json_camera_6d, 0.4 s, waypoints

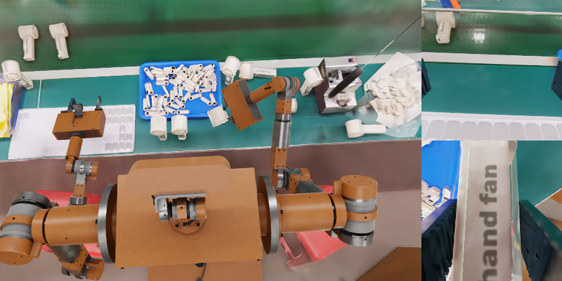R 42 -91 1226, -57 29 77, 41 91 -4, 35. L -460 -145 1204, -6 -79 61, 100 -7 0, 88. Camera 1253, 0 -29 -96
{"right": {"position": [0.042, -0.091, 1.226], "rotation": [0.713, -0.293, 0.637, 0.408, 0.912, -0.036], "gripper": 0.035}, "left": {"position": [-0.460, -0.145, 1.204], "rotation": [-0.049, -0.608, -0.792, 0.997, -0.074, -0.005], "gripper": 0.088}}

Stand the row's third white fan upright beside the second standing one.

{"right": {"position": [-0.015, -0.055, 1.230], "rotation": [0.617, 0.141, 0.774, 0.094, 0.964, -0.250], "gripper": 0.024}, "left": {"position": [-0.459, -0.143, 1.205], "rotation": [-0.050, -0.608, -0.792, 0.997, -0.074, -0.006], "gripper": 0.088}}
